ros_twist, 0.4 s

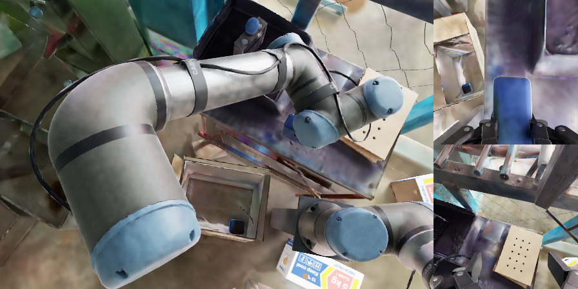R 367 -372 1042, 48 0 -88, 0 -100 0, 88. L 257 -182 713, 3 23 -97, 96 -29 -4, 36. Camera 3 14 1527, 20 4 -98, 19 -98 0

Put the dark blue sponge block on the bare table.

right_twist: {linear: {x: 0.000, y: 0.000, z: 0.000}, angular: {x: 0.00, y: 0.00, z: 0.00}}
right_gripper: {position: 0.088}
left_twist: {linear: {x: 0.000, y: -0.001, z: -0.055}, angular: {x: 0.00, y: 0.00, z: 0.00}}
left_gripper: {position: 0.070}
